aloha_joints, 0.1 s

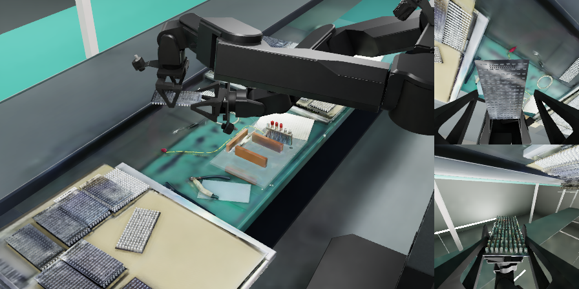R joints -62 6 95 -83 103 53 18, 564 105 207, 90 43 -1, -43 90 0, 67. L joints 90 -8 -103 43 112 58 -75, 621 128 222, -1 0 -100, 42 -91 -1, 99. Camera -34 1019 892, 40 -69 -61, -86 -50 0
[1.571, -0.147, -1.791, 0.751, 1.962, 1.014, -1.303, 0.99, -1.078, 0.113, 1.658, -1.444, 1.794, 0.919, 0.309, 0.67]

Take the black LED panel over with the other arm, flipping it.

[1.589, -0.149, -1.795, 0.760, 1.960, 1.032, -1.312, 1.00, -1.078, 0.113, 1.658, -1.444, 1.794, 0.919, 0.309, 0.56]
